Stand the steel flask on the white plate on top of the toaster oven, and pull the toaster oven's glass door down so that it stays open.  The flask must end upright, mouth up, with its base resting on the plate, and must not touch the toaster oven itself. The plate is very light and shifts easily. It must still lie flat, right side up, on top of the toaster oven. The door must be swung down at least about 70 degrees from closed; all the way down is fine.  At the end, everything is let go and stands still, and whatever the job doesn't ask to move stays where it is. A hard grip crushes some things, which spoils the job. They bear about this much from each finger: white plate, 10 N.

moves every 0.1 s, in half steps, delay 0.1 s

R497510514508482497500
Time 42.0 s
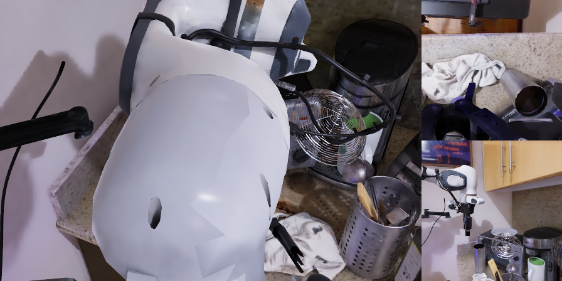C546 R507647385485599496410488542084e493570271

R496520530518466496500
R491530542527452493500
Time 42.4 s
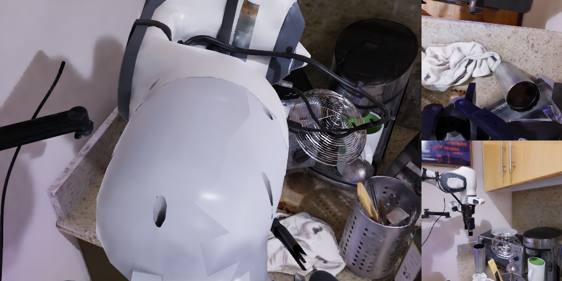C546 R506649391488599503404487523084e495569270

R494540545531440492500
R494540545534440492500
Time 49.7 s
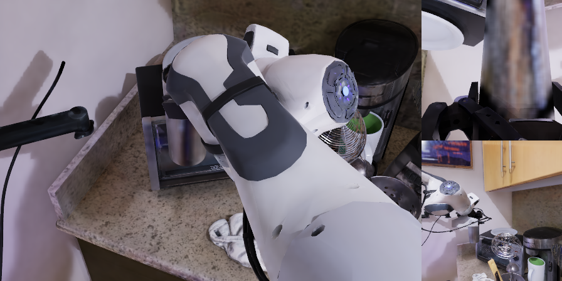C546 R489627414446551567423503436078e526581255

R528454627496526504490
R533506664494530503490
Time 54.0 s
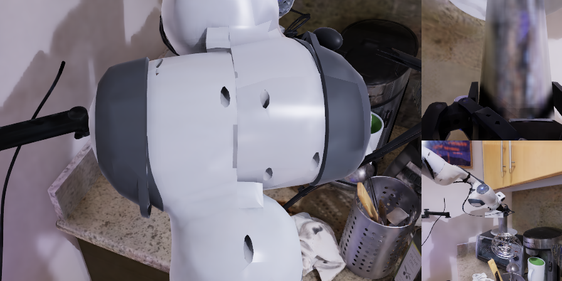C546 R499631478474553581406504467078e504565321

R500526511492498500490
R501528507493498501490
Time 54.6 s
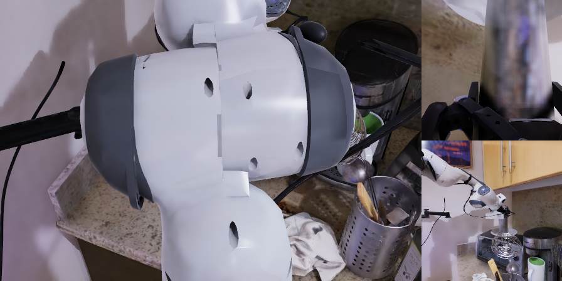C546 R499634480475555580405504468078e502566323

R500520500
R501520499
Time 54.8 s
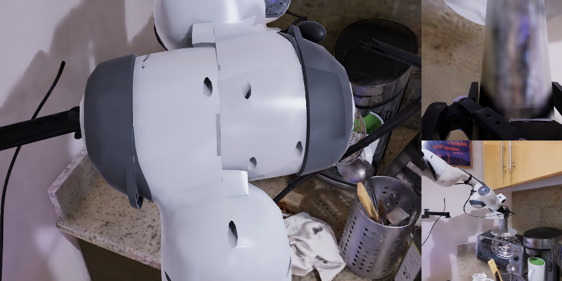C546 R499634480475554580405504468078e502566323

R501520499
R501520499
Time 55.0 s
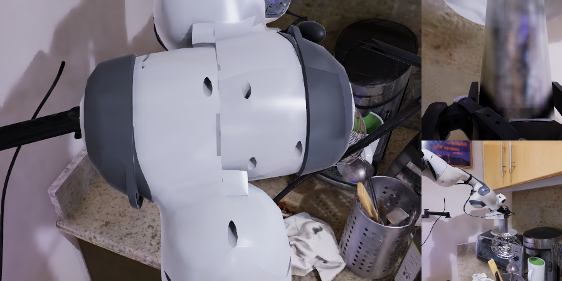C546 R499634480475554580406504467078e502566323

R501520499
R501520499
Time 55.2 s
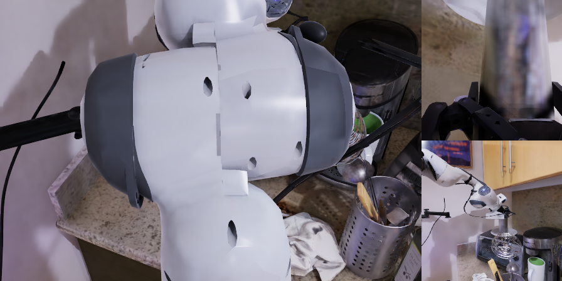C546 R499634480474554580406503467078e502566323

R500520497
R500500500500500500490
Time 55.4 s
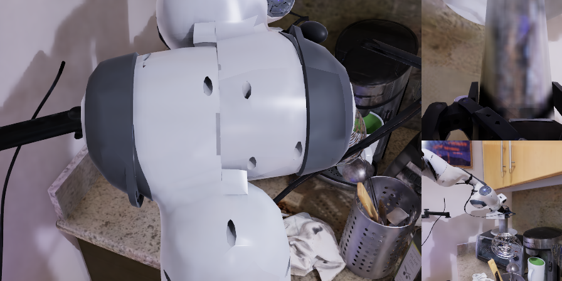C546 R499634480473554580406503466078e502566323

hold
hold
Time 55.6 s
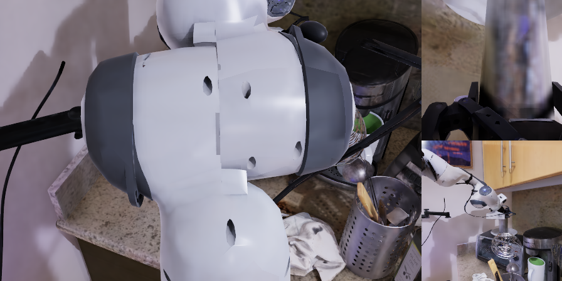C546 R499634480473554580406503466078e502566323

hold
R500500500500500500514
R500500500500500500506
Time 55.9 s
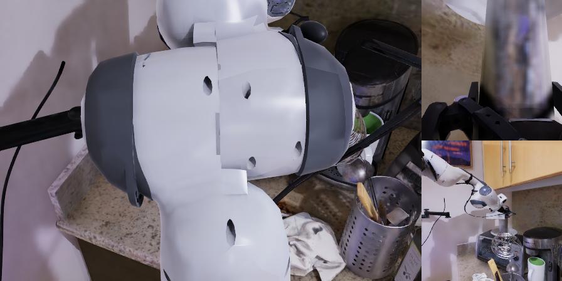C546 R499634480473554580406503466078e502566323

R500500500500500500506
hold
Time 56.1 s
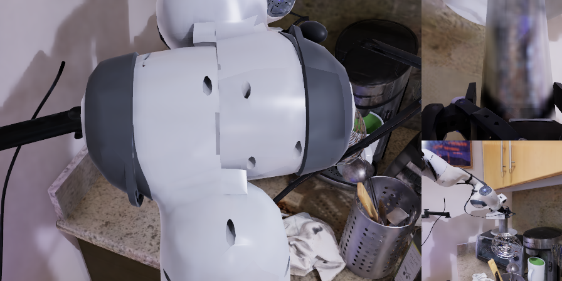C546 R500635480473555579406503466084e502566323

hold
R499494499
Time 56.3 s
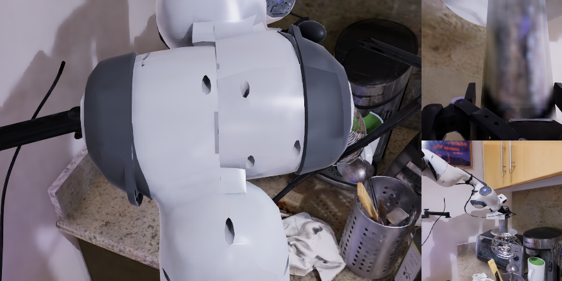C546 R500635480473555579406503466084e502566324

R500494500
R500494500
R500496500
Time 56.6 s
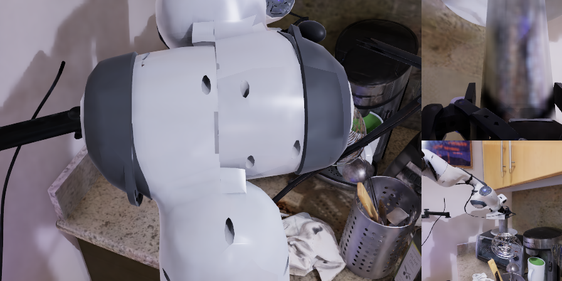C546 R500635480473555579406503466084e502566324

hold
hold
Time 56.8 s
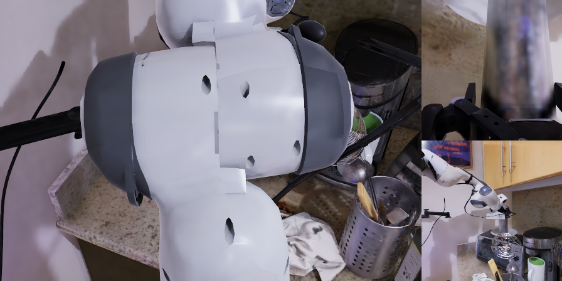C546 R500634480473554580406503466084e502566323

R509498469
R519496439
R527504408494500500500
R532512381490500499500
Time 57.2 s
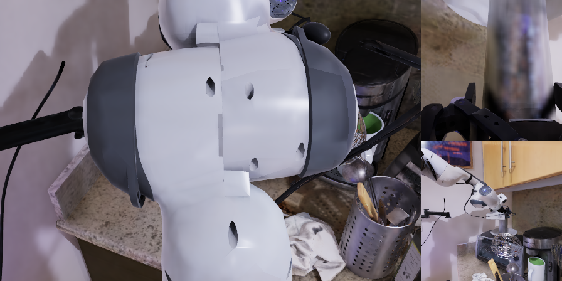C546 R502635478474555580406503467084e504565321

R522532374475502500500
R510550377465502501500
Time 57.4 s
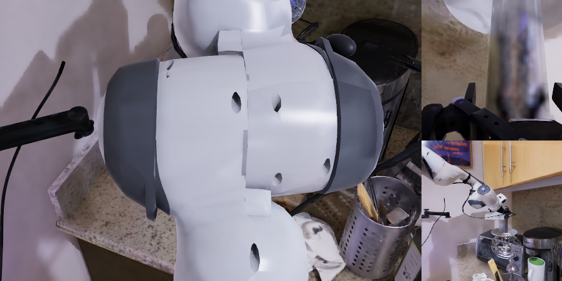C546 R505636471474558577406503467084e508564315

R501566387456504501483
R495578395450506501483
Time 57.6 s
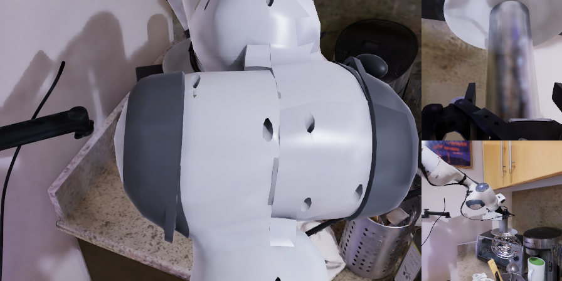C546 R505639463475565571406500467081e511564310

R496582405448506501470
R499582411446508500479
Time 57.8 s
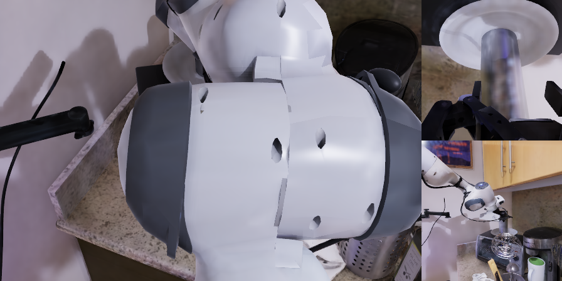C546 R505645457475574562406495467064e511564307

R500580415448508498470
R503578418448510498480
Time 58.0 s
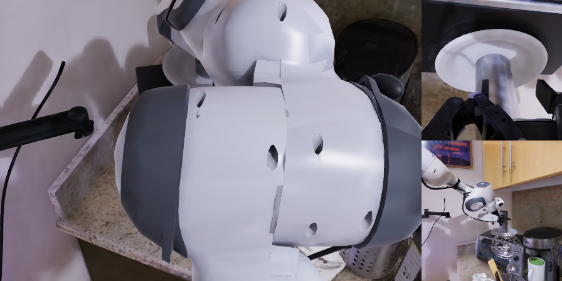C546 R504651451475582552405491469047e511563307

R503574421449510497470
R506572426451510496480
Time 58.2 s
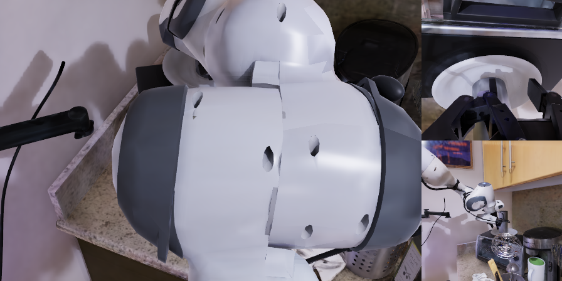C546 R504656445475587542405487471034e511563306

R507564442458510494467
R509556455463508494473
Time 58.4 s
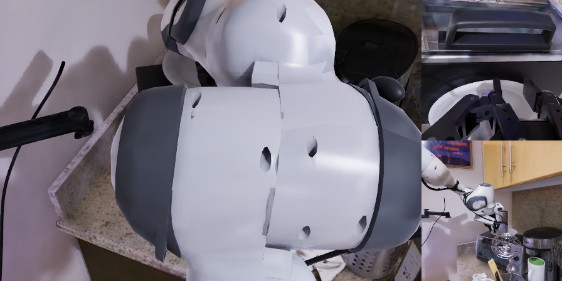C546 R504661440475591532405483474018e510563307

R510542470473508493482
R511532480479506493491
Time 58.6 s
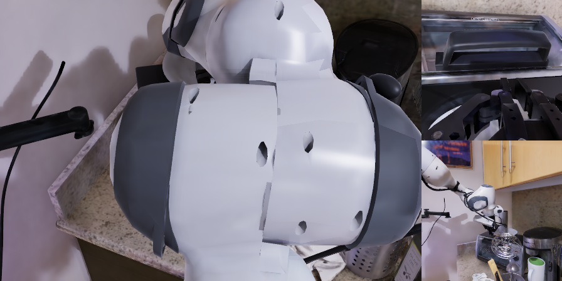C546 R504664437475594526405482476000e510564308

R511520492486506494500
R511512497492506494500
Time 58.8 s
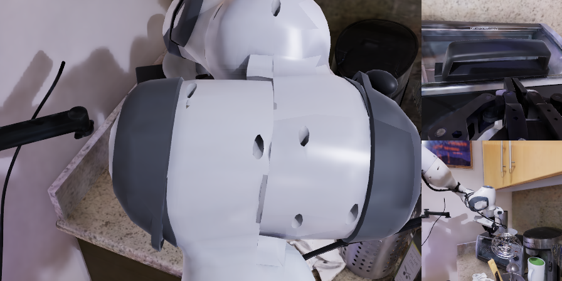C546 R504665436476594523405481476000e510564309

R511508500494506494500
R510506499494506494500
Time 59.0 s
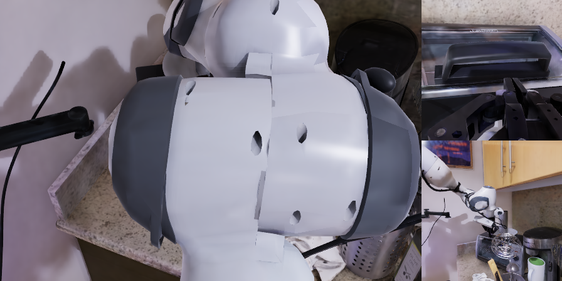C546 R504666436476594522405481477000e510564309

R510506499494506494500
R510506499494504494500
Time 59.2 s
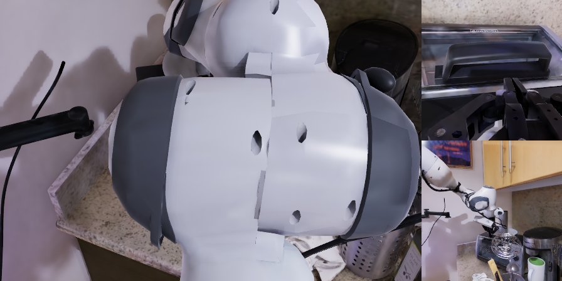C546 R504666436476595522404481478000e510564309

R508506500496504496500
R506506500
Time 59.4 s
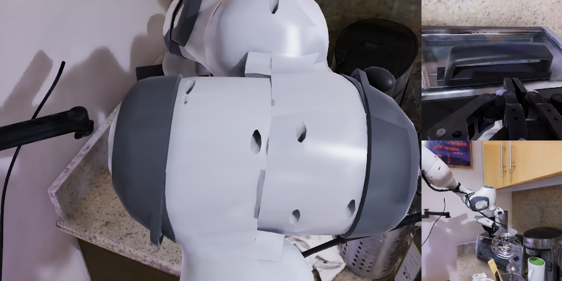C546 R505666435478595521404482479000e510564310

R503504500
hold
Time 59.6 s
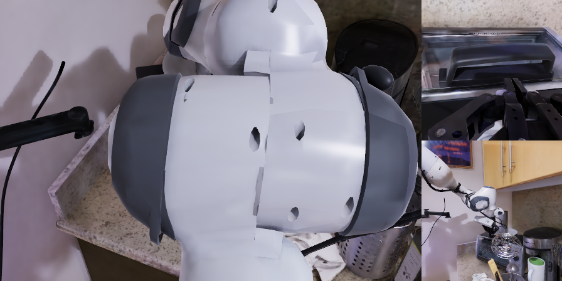C546 R505667436478595521404483480000e509564310

hold
hold
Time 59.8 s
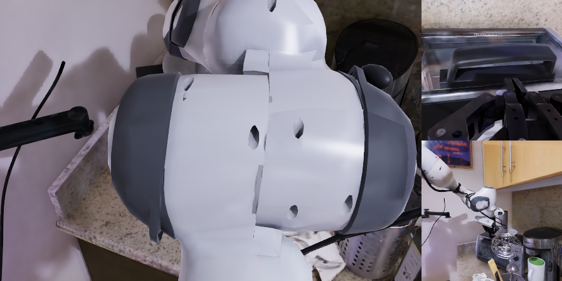C546 R505667436479596520404483480000e509564310

hold
R499516501496500499500
R497534503493500499500
R499546504493500499500
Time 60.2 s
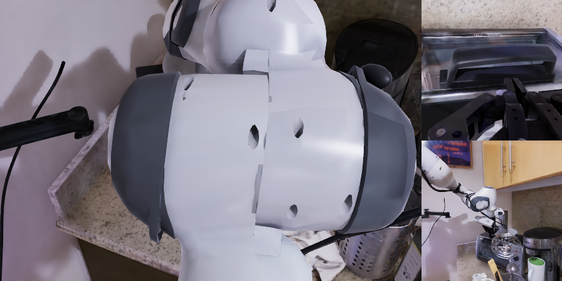C546 R505668435479596519404483480000e509564311

R499550504
R499540504
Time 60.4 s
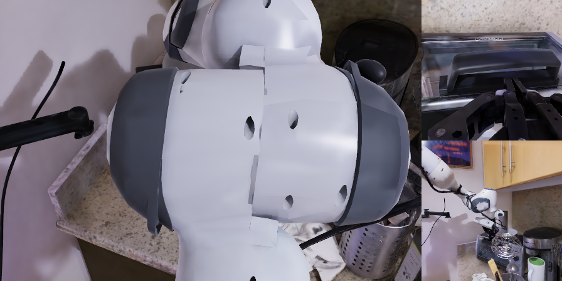C546 R505672435480596516403483480000e509564313

R499528504
R500518486
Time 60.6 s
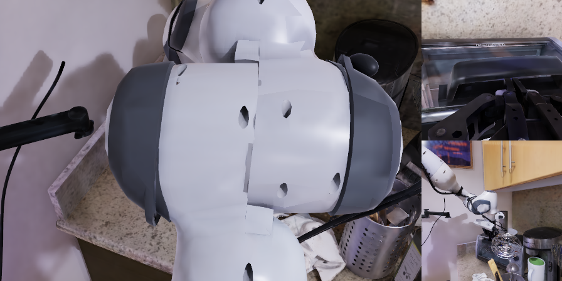C546 R505674434480597515403483481000e508564315

R503512466507500501500
R507516439507500501500
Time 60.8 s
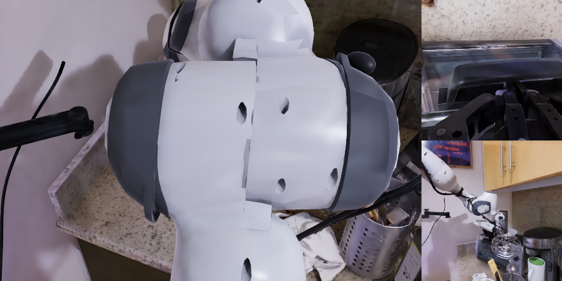C546 R506675434480597515403483481000e508564315

R510522411506500503500
R512518412506498503500
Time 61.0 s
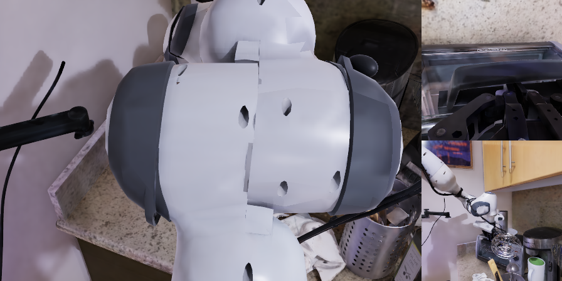C546 R506677430480597514403483481000e509564313

R510522405511498503500
R510528405514498503500
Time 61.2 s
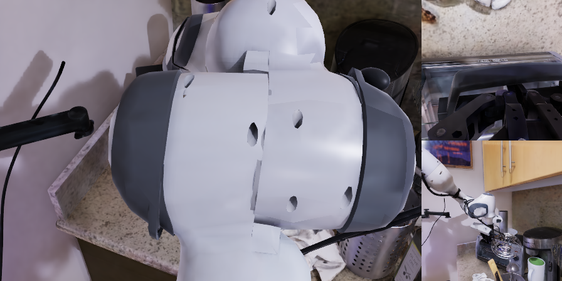C546 R507679425480597514403483482000e510564309

R509532407516496501500
R510542405517496503500
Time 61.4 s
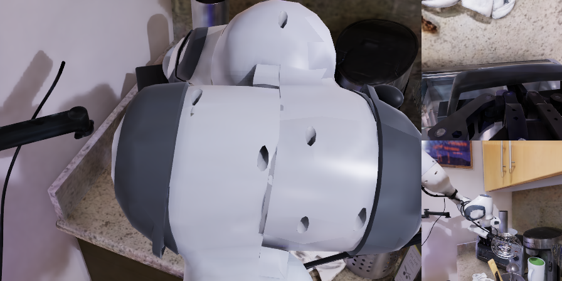C546 R508681419480597516403483482000e511563304

R509548407517496503500
R507546417517496503500
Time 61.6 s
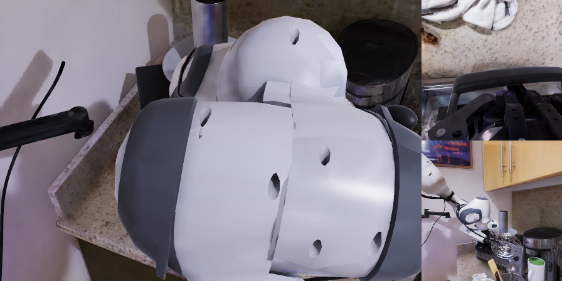C546 R509685414480596518403483481000e512563300

R506552418516496504500
R506556421516498504500
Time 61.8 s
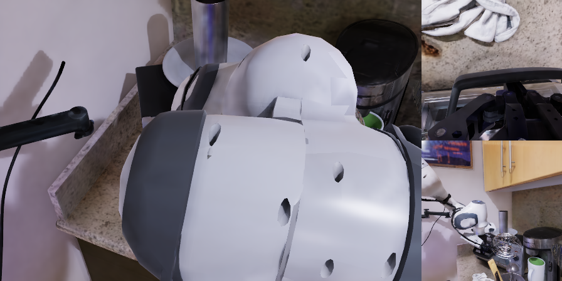C546 R510689408480596519403484480000e513564297

R503548435516498504500
R502552439516498504500
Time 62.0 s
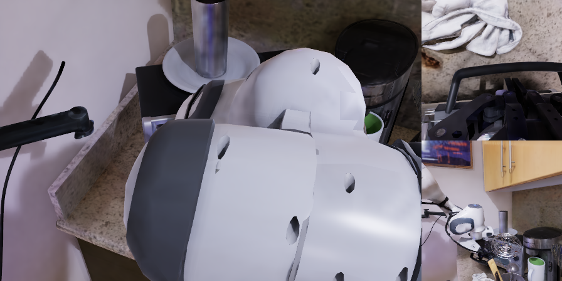C546 R512694403480596521403484480000e514564295

R500554443516500504500
R499558448514500506500
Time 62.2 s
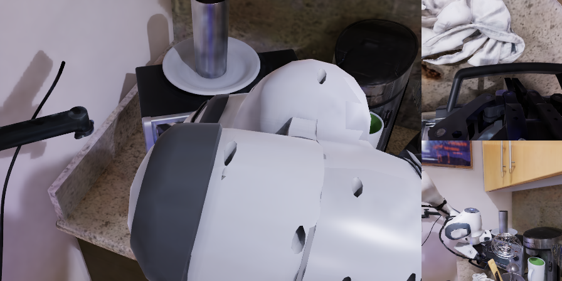C546 R512698399480595522403484480000e515564294

R496560450513500504500
R495552460510498504500
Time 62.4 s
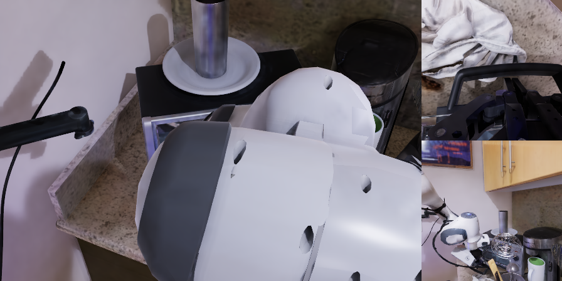C546 R513702395479595524404483480000e517564295

R497548469507498501500
R504502473506500500514
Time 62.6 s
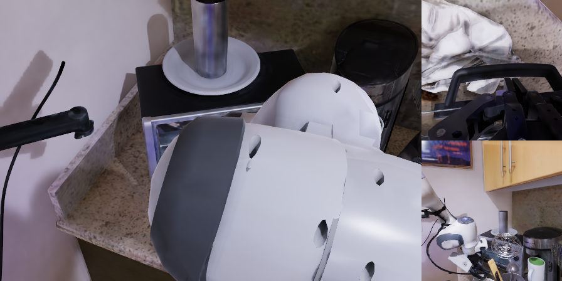C546 R512706392477594524404482479000e518564296

R511462475507500499505
R507412490507500499540
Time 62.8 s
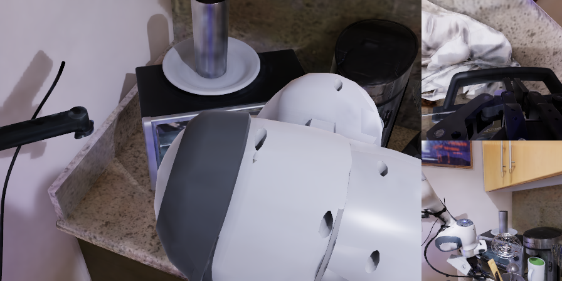C546 R513706392478595524404483478011e517564294

R499374501507502501532
R489348514508502503540
